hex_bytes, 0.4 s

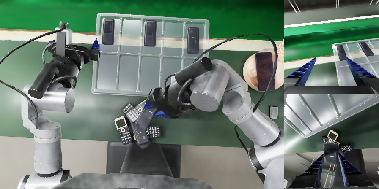R 31 741 -16, -46 87 -18, 79 31 -53, 47. L -214 727 240, 14 57 81, 98 2 -18, 103. Camera 854, 0 100 5, 100 0 0

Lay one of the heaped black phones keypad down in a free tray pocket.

ABA7F075564584D690B6E800800800800800800000
